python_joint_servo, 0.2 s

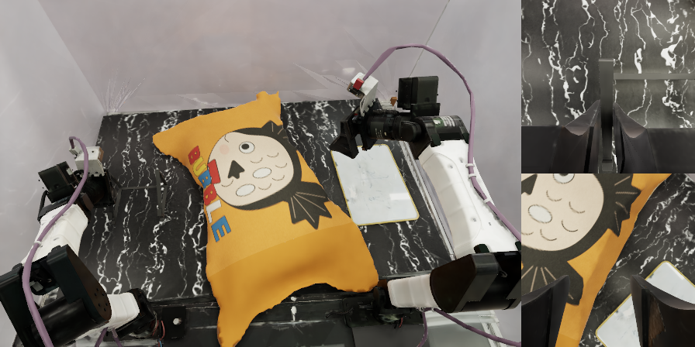R joints 0 81 84 -45 -40 -28, 359 -203 290, 57 64 -51, 75 -66 -1, 66. L joints 28 78 45 -10 21 17, 337 424 109, 77 0 -64, 2 -100 2, 10. Camera -102 18 841, 55 -3 -84, -5 -100 0
right.servo_j([0.004, 1.408, 1.471, -0.783, -0.697, -0.494])
right.gripper.move(0.066)
left.servo_j([0.481, 1.369, 0.791, -0.178, 0.362, 0.297])
left.gripper.move(0.010)

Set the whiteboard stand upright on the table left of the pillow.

right.gripper.move(0.067)
left.servo_j([0.494, 1.433, 0.686, -0.039, 0.362, 0.330])
left.gripper.move(0.000)
